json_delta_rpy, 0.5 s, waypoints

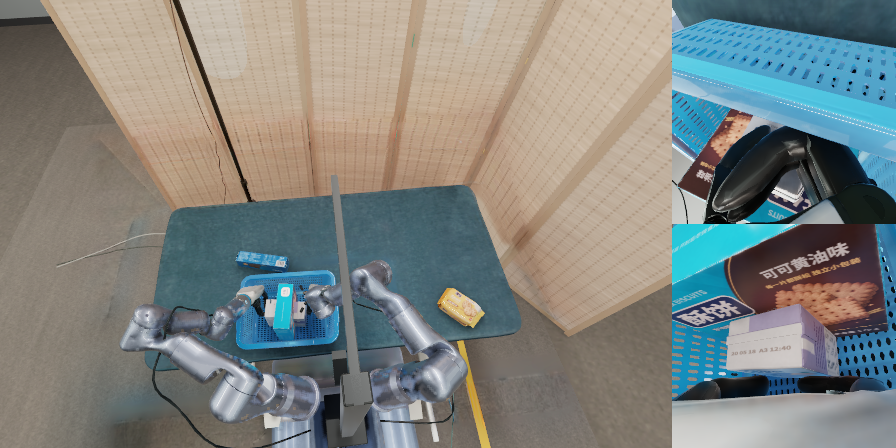R 309 96 69, -36 62 -70, 86 -7 -50, 21, tips -17 96 112, -34 118 133, -35 78 86, -47 79 69, -62 78 62. L 319 252 70, -35 -56 -75, 92 -8 -37, 22, tips 18 96 111, 39 119 131, 37 79 83, 48 81 66, 63 81 57. Camera -137 18 1277, 56 -3 -83, -7 -100 -1

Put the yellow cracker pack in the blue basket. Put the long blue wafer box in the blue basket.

{"right": {"position": {"x": 1.7, "y": -1.9, "z": 43.7}, "rotation": {"roll": -0.2, "pitch": -0.2, "yaw": -0.1}, "grip": 0.20, "thumb": {"thumb_x": 0.0, "thumb_y": -0.1, "thumb_z": 0.2}, "index": {"index_x": 0.0, "index_y": 0.1, "index_z": 0.0}, "ring": {"ring_x": 0.0, "ring_y": 0.0, "ring_z": -0.1}}, "left": {"position": {"x": 2.5, "y": 2.3, "z": 43.1}, "rotation": {"roll": 0.2, "pitch": -0.2, "yaw": 0.2}, "grip": 0.20, "thumb": {"thumb_x": -0.1, "thumb_y": -0.1, "thumb_z": 0.3}, "index": {"index_x": 0.0, "index_y": 0.1, "index_z": 0.0}}}
